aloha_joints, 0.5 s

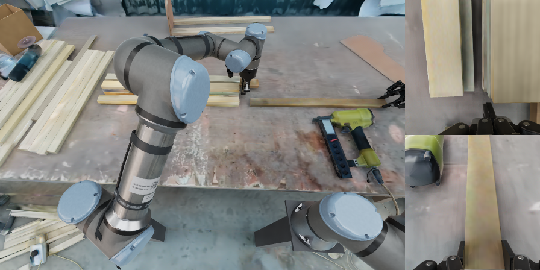R joints -129 -148 -50 -100 120 -138, 554 -801 22, -1 65 -76, 100 1 0, 45. L joints -121 -135 -69 -66 90 -121, 583 -144 40, 0 0 -100, 100 0 0, 1. Camera -109 -1 757, 52 5 -85, 5 -100 -3
[-2.109, -2.356, -1.212, -1.145, 1.568, -2.106, 0.01, -2.252, -2.580, -0.879, -1.745, 2.087, -2.400, 0.51]

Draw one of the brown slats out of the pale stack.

[-2.106, -2.372, -1.182, -1.157, 1.568, -2.103, 0.00, -2.259, -2.591, -0.863, -1.748, 2.087, -2.399, 0.05]
